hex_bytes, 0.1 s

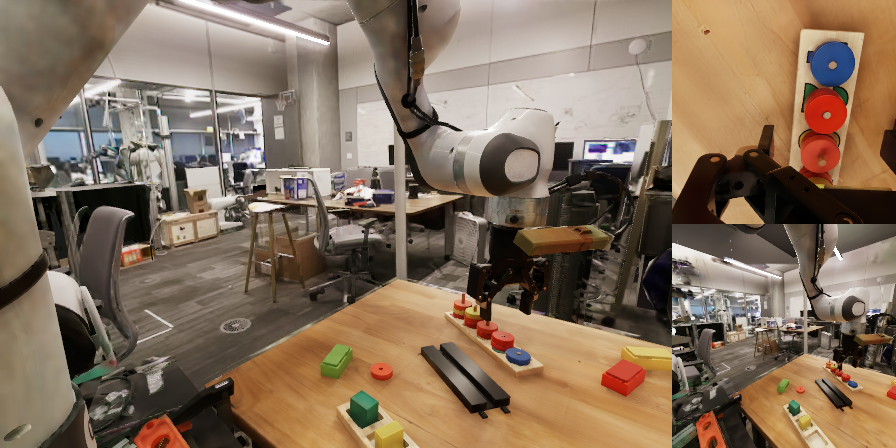R 291 294 566, -1 100 1, -97 -1 -26, 75. Camera 365, -1 21 98, 100 3 0

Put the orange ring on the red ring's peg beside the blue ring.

81283272C8018097F000B
